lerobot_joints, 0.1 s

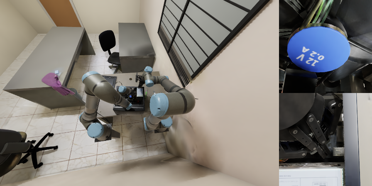R joints 89 -87 121 -124 -76 -83, 458 -121 214, 3 26 -97, 99 -14 0, 18. L joints 40 -57 129 -196 -96 -171, 449 -67 79, 26 -47 -84, 88 48 1, 5. Camera -110 5 1075, 48 -12 -87, -13 -99 6
{"right_j1.pos": 88.8, "right_j2.pos": -87.0, "right_j3.pos": 120.7, "right_j4.pos": -124.4, "right_j5.pos": -76.3, "right_j6.pos": -83.1, "right_grip.pos": 20, "left_j1.pos": 39.5, "left_j2.pos": -57.3, "left_j3.pos": 129.5, "left_j4.pos": -195.6, "left_j5.pos": -96.5, "left_j6.pos": -170.8, "left_grip.pos": 6}

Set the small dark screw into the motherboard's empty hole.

{"right_j1.pos": 88.8, "right_j2.pos": -87.0, "right_j3.pos": 120.7, "right_j4.pos": -124.4, "right_j5.pos": -76.3, "right_j6.pos": -83.1, "right_grip.pos": 20, "left_j1.pos": 39.6, "left_j2.pos": -56.8, "left_j3.pos": 129.4, "left_j4.pos": -195.9, "left_j5.pos": -96.6, "left_j6.pos": -170.7, "left_grip.pos": 0}
